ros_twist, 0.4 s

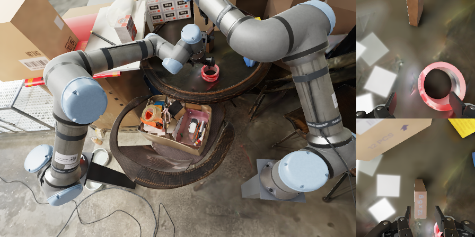R 779 -199 179, -2 2 -100, -53 -85 0, 44. L 565 -151 84, 32 -8 -95, -24 -97 0, 88. Camera -122 -203 848, 43 18 -89, 8 -98 -16

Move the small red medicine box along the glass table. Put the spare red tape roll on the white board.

right_twist: {linear: {x: -0.001, y: 0.005, z: -0.099}, angular: {x: 0.01, y: 0.01, z: -0.02}}
right_gripper: {position: 0.057}
left_twist: {linear: {x: 0.027, y: -0.008, z: -0.081}, angular: {x: 0.01, y: 0.01, z: 0.00}}
left_gripper: {position: 0.052}
